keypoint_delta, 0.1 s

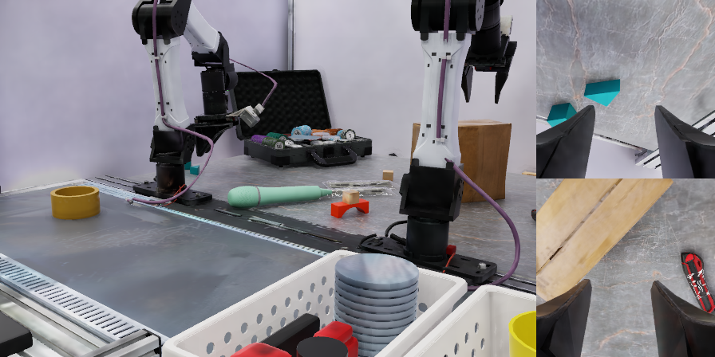R 431 104 1194, 28 82 49, 87 0 -50, 49. L -159 268 1479, 8 100 -3, -18 -1 -98, 49. Camera 339, 0 23 97, 100 0 0

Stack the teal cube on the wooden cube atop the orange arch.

R500500500 L481499530518501513512496505
